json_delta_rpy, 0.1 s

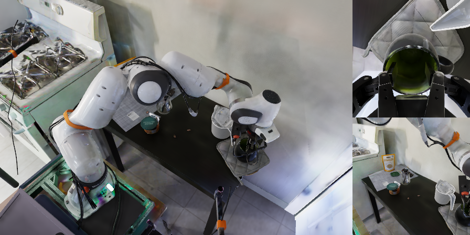R 527 -451 110, 0 1 -100, 94 34 1, 50. Camera -161 -544 1080, 51 38 -78, 60 -80 0

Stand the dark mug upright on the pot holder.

{"arm": {"position": {"x": 0.2, "y": 0.0, "z": -0.6}, "grip": 0.55}}
